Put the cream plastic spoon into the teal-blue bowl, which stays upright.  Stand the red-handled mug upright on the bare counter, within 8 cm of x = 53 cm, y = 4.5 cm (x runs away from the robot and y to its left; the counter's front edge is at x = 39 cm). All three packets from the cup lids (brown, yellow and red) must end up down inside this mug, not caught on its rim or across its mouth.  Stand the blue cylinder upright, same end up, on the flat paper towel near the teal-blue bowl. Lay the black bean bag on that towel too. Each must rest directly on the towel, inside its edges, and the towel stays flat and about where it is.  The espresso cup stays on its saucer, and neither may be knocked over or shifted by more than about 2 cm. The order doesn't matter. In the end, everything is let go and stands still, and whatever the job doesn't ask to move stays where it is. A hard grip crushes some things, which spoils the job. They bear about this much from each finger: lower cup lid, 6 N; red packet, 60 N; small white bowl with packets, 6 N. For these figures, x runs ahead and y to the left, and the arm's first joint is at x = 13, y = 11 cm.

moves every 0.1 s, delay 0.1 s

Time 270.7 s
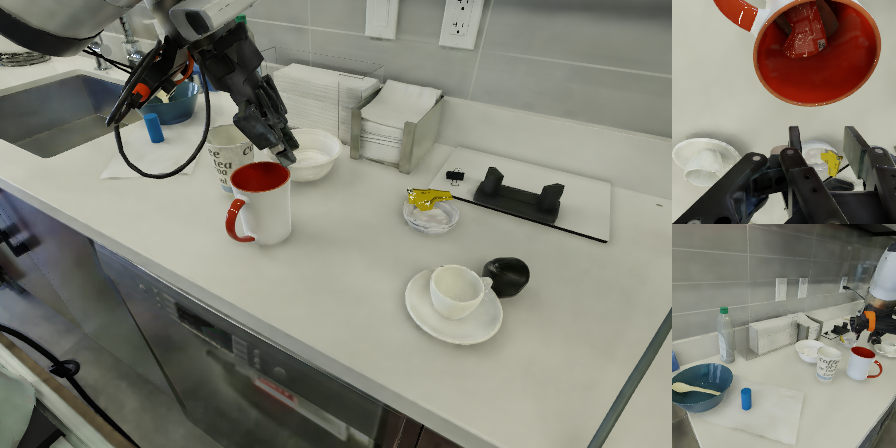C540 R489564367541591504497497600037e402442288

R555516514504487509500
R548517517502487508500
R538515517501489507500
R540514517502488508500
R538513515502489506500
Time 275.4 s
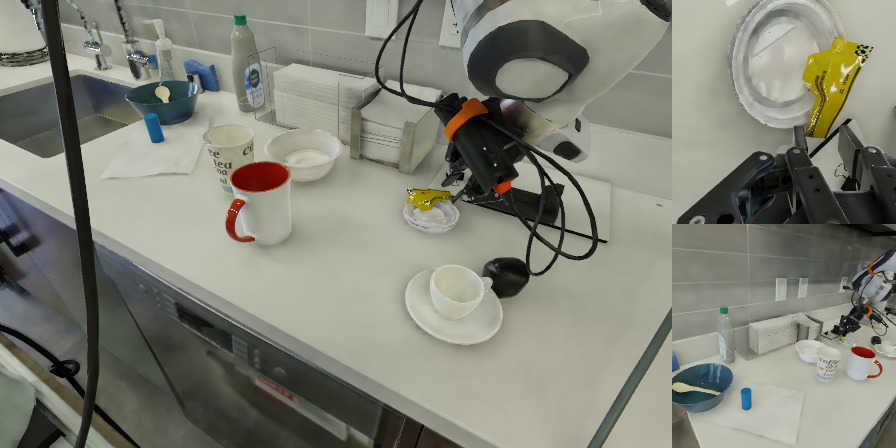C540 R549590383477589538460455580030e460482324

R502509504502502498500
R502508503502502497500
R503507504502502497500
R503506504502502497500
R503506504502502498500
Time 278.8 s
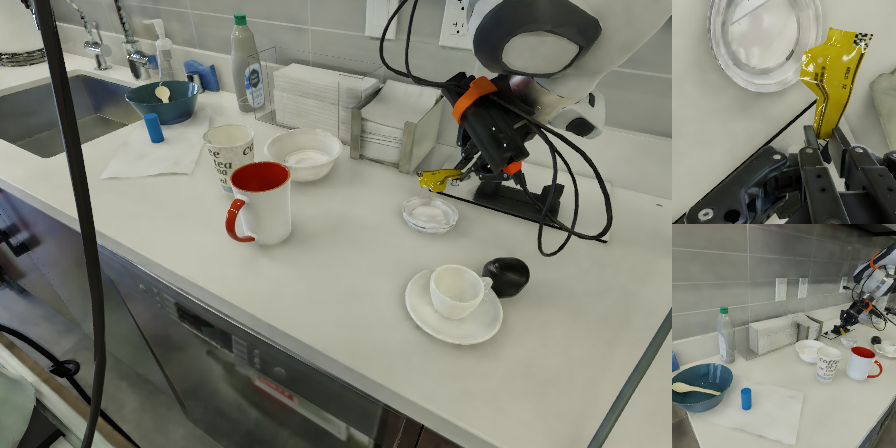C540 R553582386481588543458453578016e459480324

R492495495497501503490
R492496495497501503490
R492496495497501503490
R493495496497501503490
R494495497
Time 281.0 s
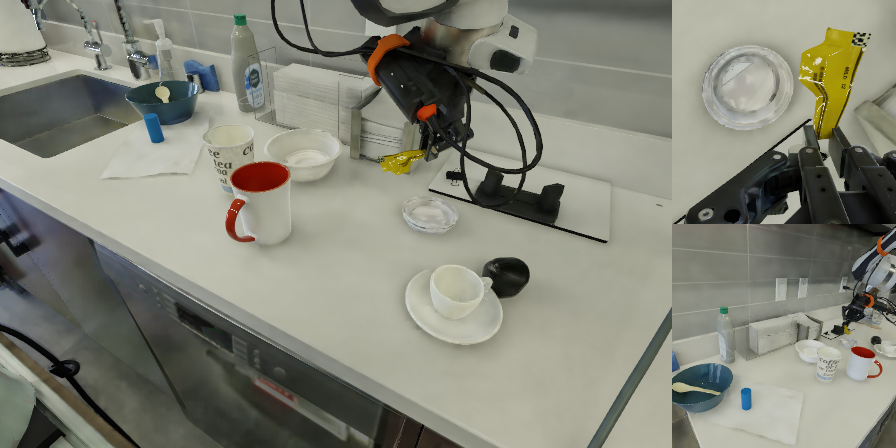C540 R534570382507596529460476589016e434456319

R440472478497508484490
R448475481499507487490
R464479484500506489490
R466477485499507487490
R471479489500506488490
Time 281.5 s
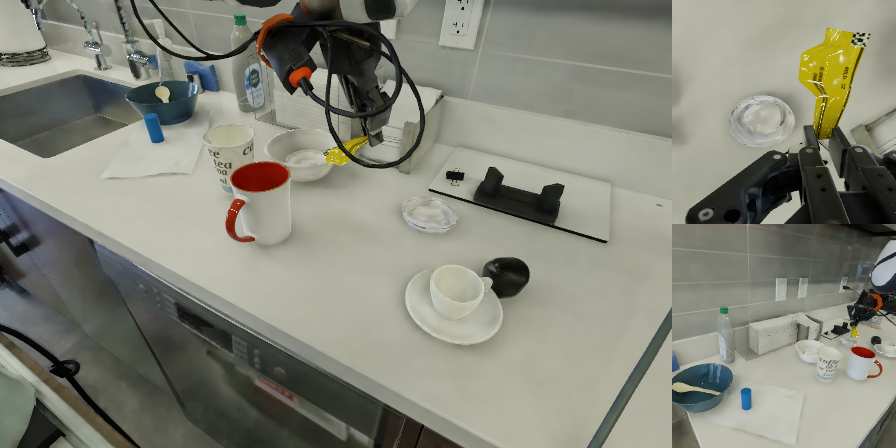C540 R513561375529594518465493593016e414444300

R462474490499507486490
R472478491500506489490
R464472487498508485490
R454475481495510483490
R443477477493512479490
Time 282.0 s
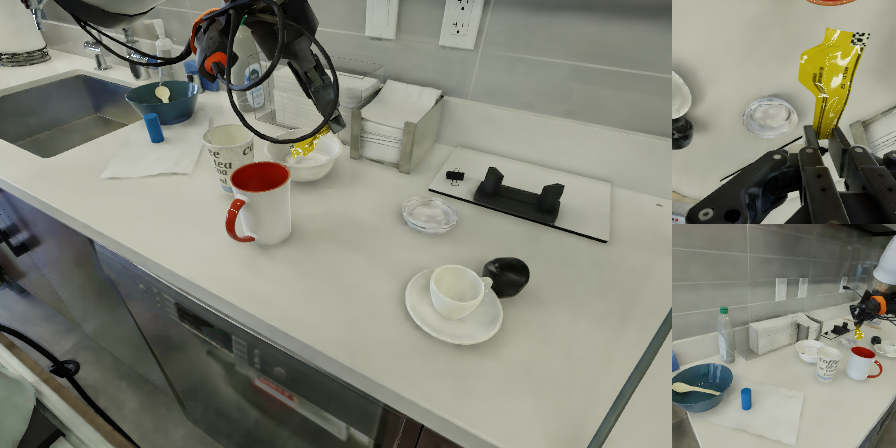C540 R498555372545589512471502596015e403442288

R442486476493512479490
R448495476493511480490
R469497481496508486490
R488497487498505492490
R503495493500503496490
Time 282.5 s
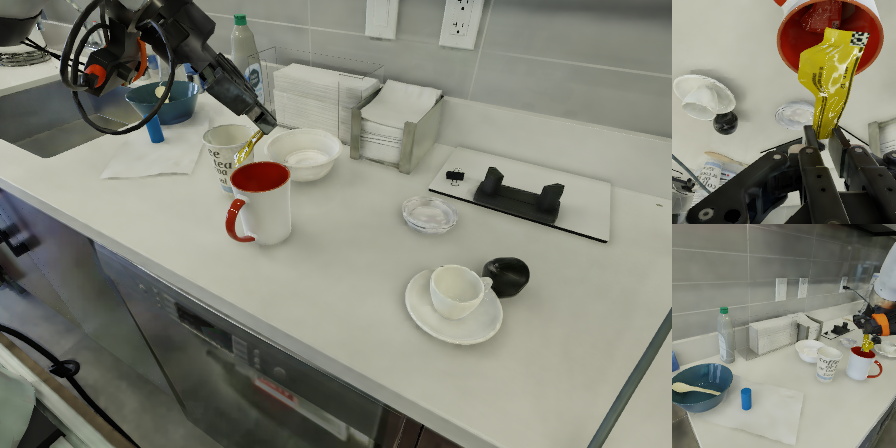C540 R477553366564577499483516597015e386443279

R508494496
R508495499
R506495501
R505496502
R504496503
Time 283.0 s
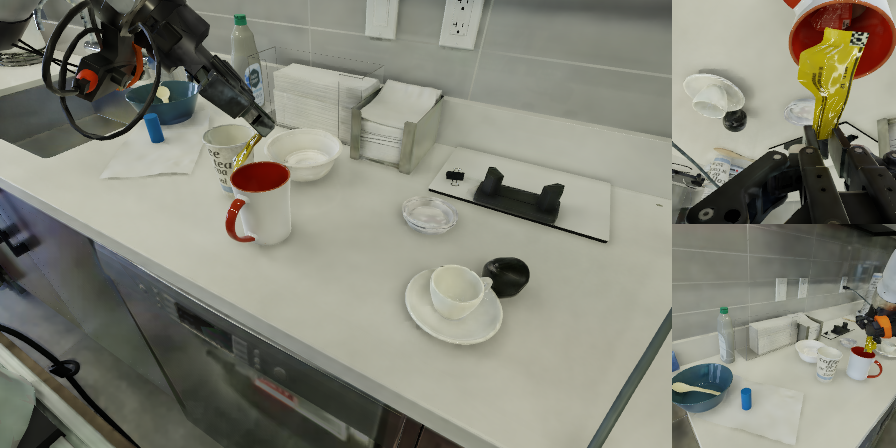C540 R477552364565576497485516598015e384443278

R503497503
R502498503
R501500502
hold
hold
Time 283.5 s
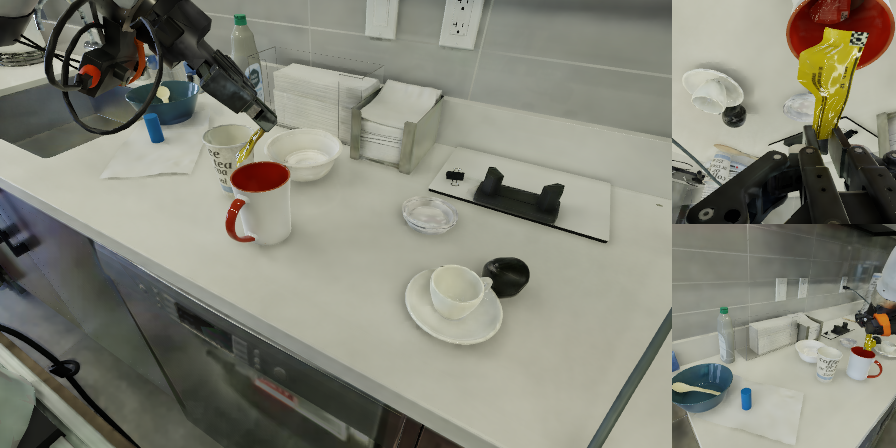C540 R478551365566575498486515598015e384443278

hold
hold
hold
hold
hold
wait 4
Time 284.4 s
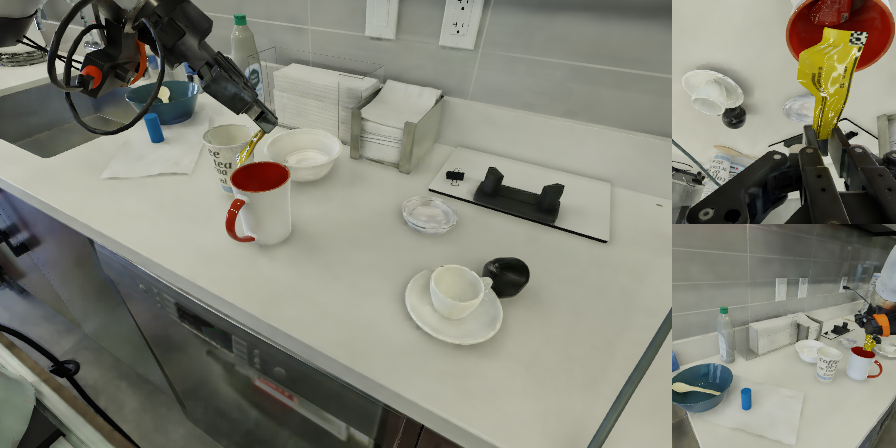C540 R478552365566575497486516598015e385443279

hold
R504508499
R509516499
R508525499
R505532501
R500533504
R496531506502499503490
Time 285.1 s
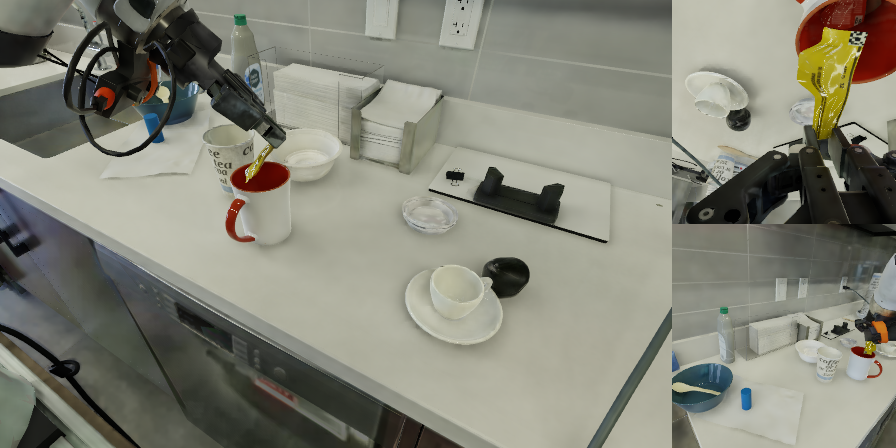C540 R481557363567574495487518598015e388442283

R495526507502499503490
R496517507502499502490
R496514506502499502490
R496512505503499502490
R496512504503499502490
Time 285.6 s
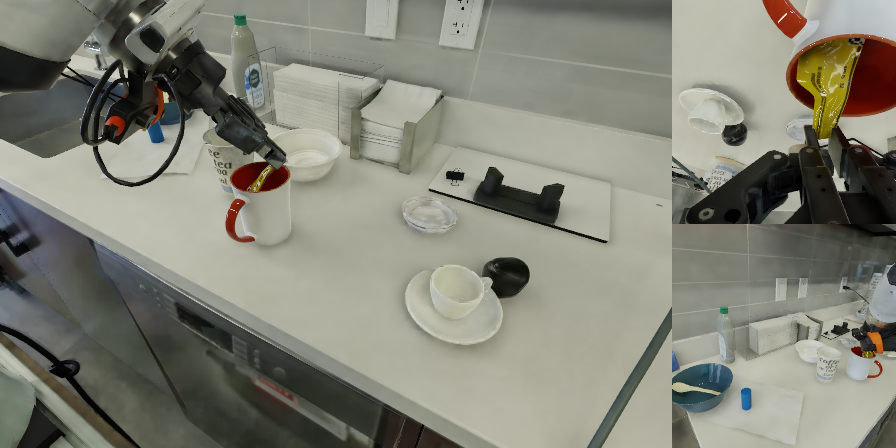C540 R480565364567574495487518597015e392442289

R496513504503499502490
R495513504502499502490
R495514504502499502490
R495511504502499502490
R496508504502499502490
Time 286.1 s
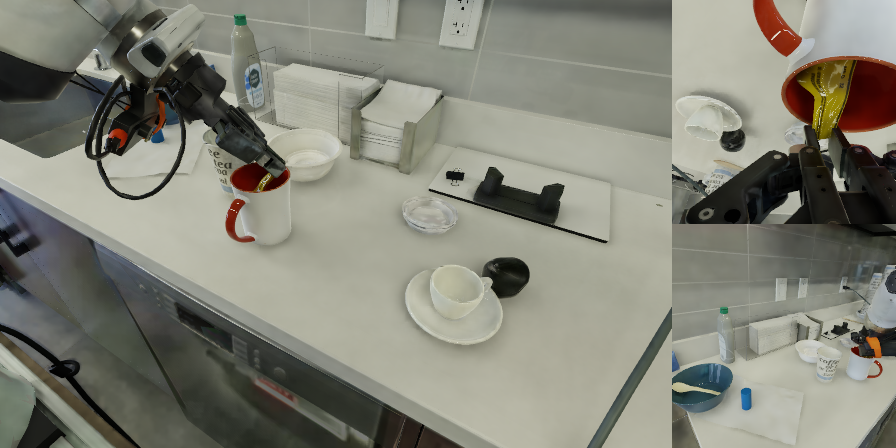C540 R480568364567574495487518598015e394441291

R497505504502499502490
R498503504502499502490
R498502503502499502490
R498502502502499502514
R498502501501499501512
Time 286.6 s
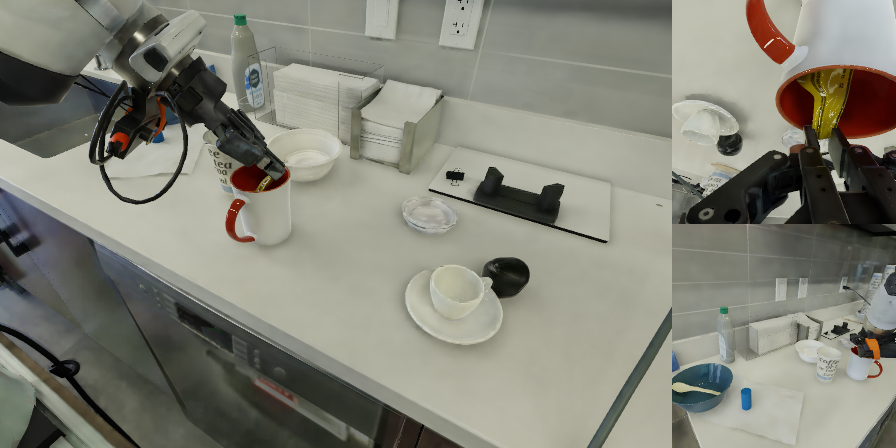C540 R479569364566575496487517598015e395441293

R498501500501499501512
R498501499500499501506
R499501499
R499501498
R499501498
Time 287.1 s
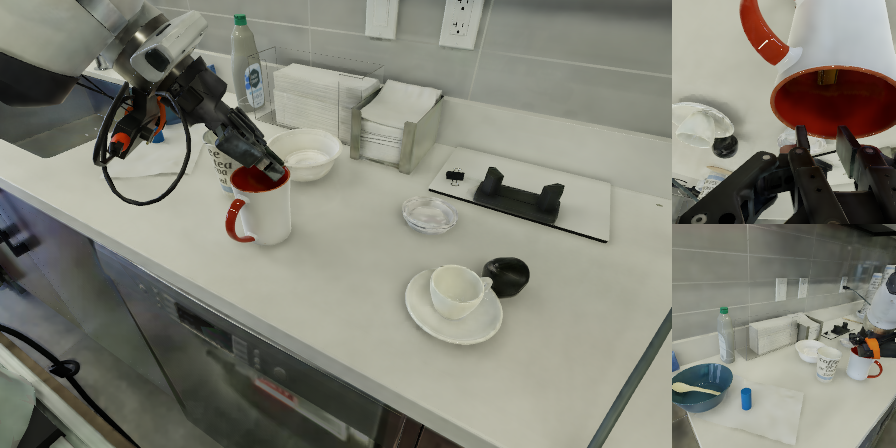C540 R479570365565576497486516598027e395441293

R499500498
hold
hold
hold
hold
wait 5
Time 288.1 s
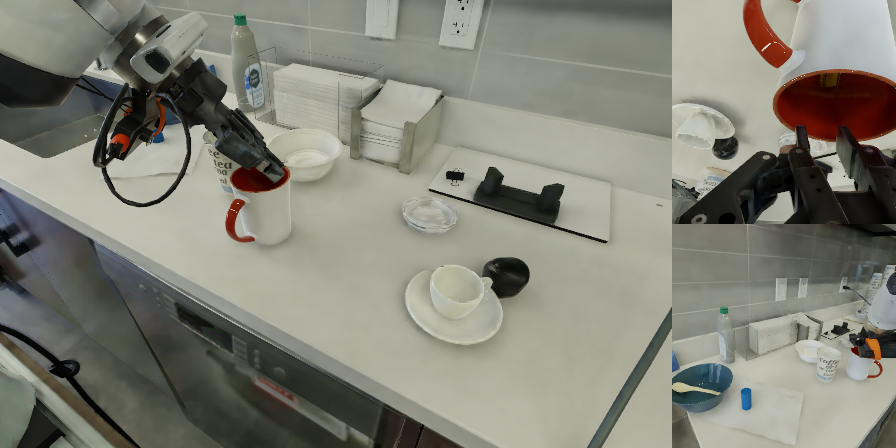C540 R479570365565576497485516598027e395441292

hold
R499483500
R499468500500500501500
R518470492500498506508
R536478485500497510508
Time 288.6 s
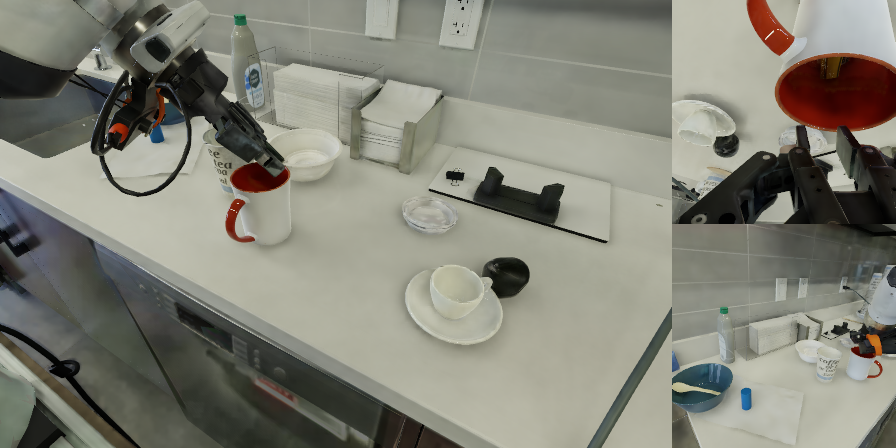C540 R480566365564577497485516598028e394441290

R554495477500496514514
R564510475499495517507
R570519476498495518513
R573525478497494518507
R574529481496494518513
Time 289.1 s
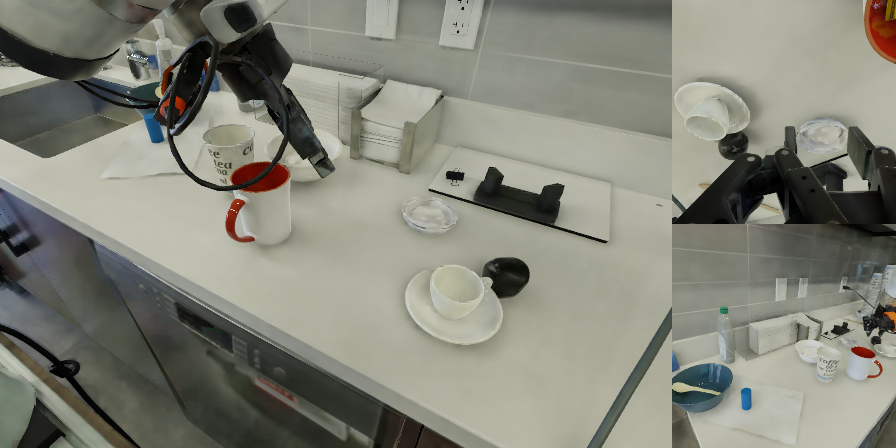C540 R501563353547588502476511597050e401442288

R575530483496494518507
R575531485496493518513
R575531487496493518507
R574532486495493519513
R573531486494493520507
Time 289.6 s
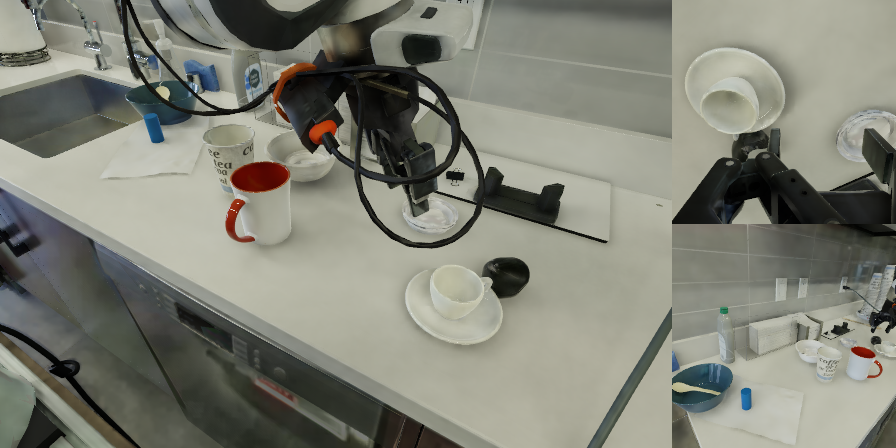C540 R525568343529596504468505595064e418444298

R573531485494493520517
R573531485495493521510
R564530490496494519509
R555529495497495517500
R535525504498497513500
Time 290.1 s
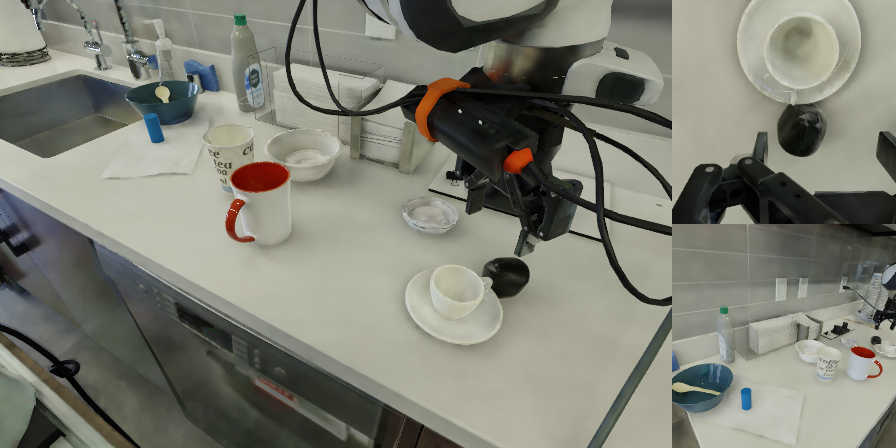C540 R552574332508600501460502592081e440455309

R519521511498498510500
R506516514499499507500
R499512515500499506500
R495509513500500505500
R494509510500500505500
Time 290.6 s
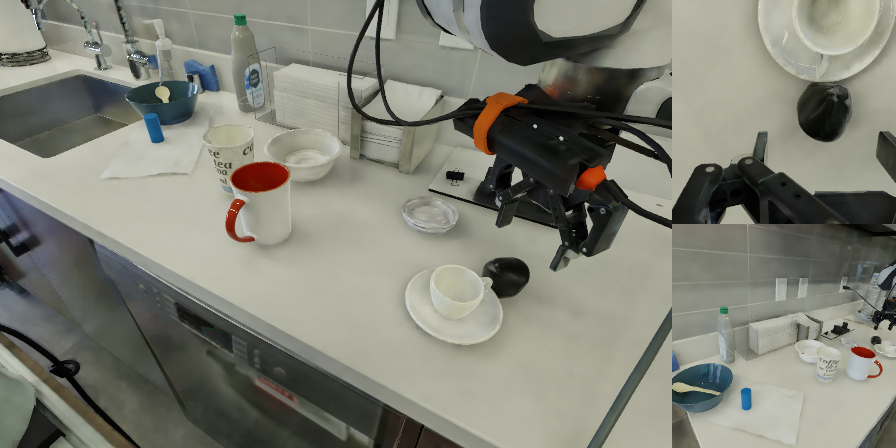C540 R558577332504600500458501591081e448462312

R496508508500500504500
R498507505500501503500
R499505502
R500502500
hold
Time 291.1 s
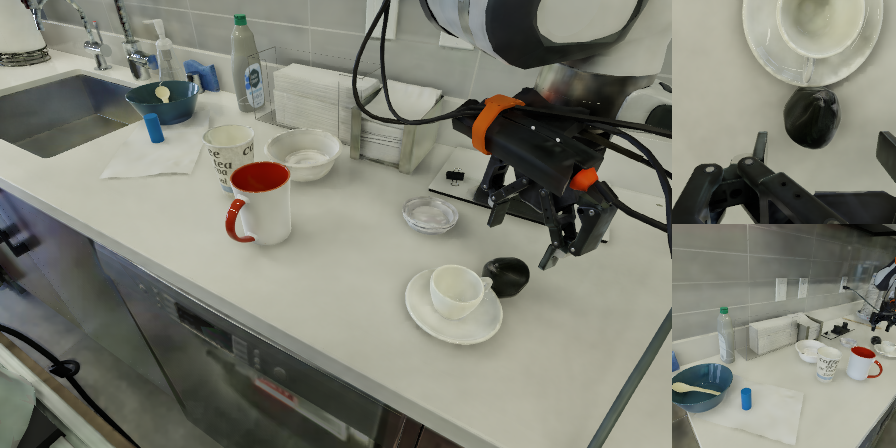C540 R557580335500600500457499591081e450464313

hold
R499498500
R498499500
R498499500
R498499500
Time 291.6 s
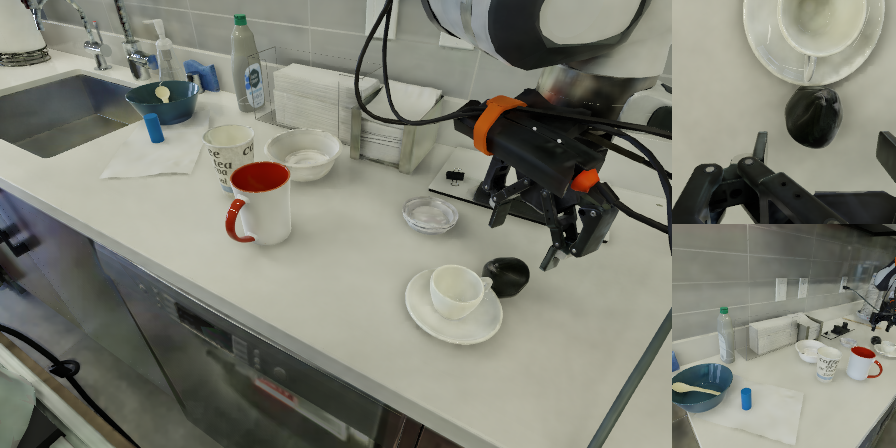C540 R557580335499600500458499591081e450464313

R498499500
R498499500
R498499500
R499510500
R499521501
R500530501
R502537501
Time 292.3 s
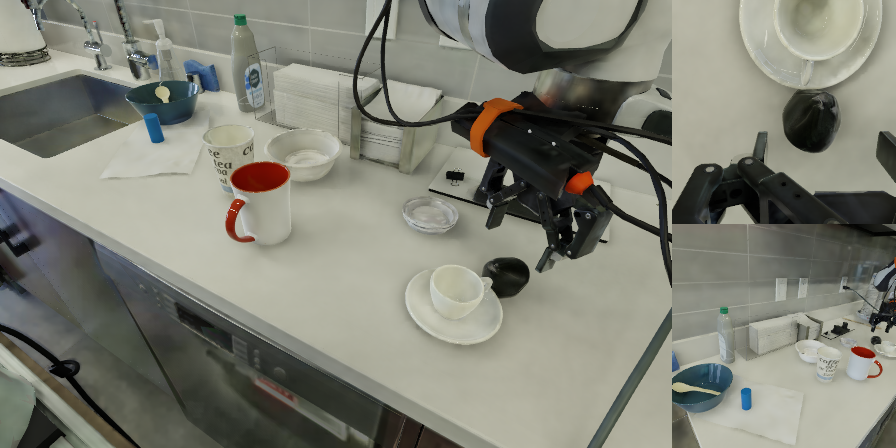C540 R556582335498600500459499591081e451465313

R505538500
R506537500
R507526499
R507516499
R507508500500499497500
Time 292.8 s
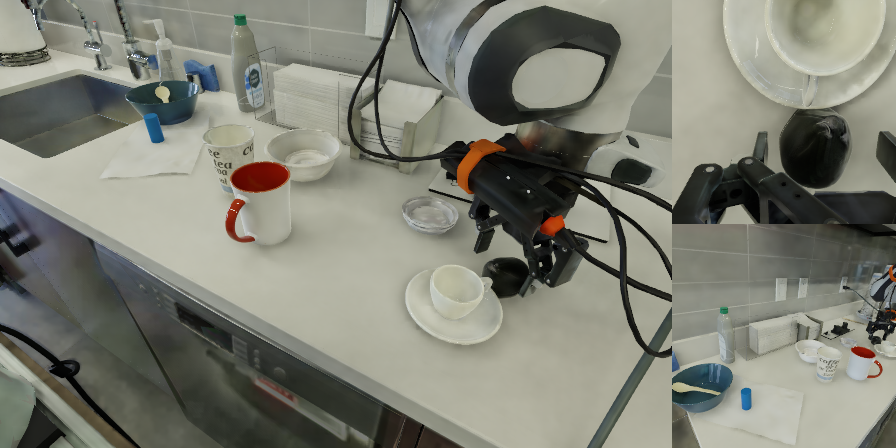C540 R555593335497600500459499591081e454469315

R507504500500498497500
R507503500501498497500
R505504500
R503504499500499499460
R501504499500499500460
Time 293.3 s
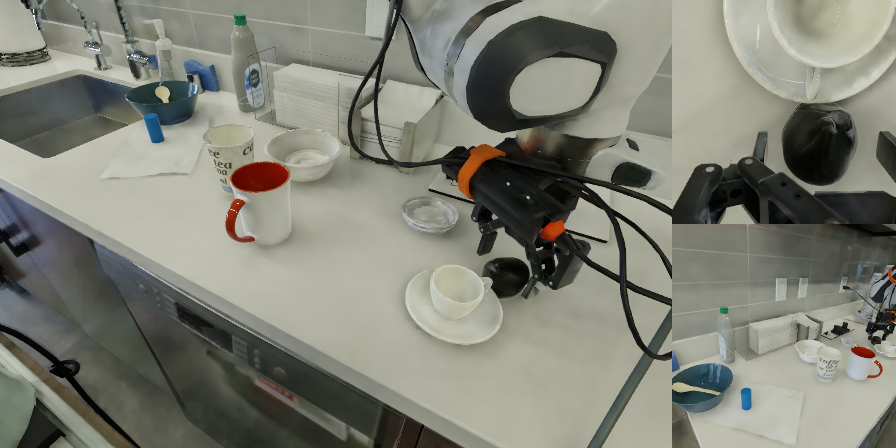C540 R557593335499600500459500591080e455469315

R500502500500499500460
R500500500500499500460
R500499500500499500460
R500499500500500500460
R500500500500500500460
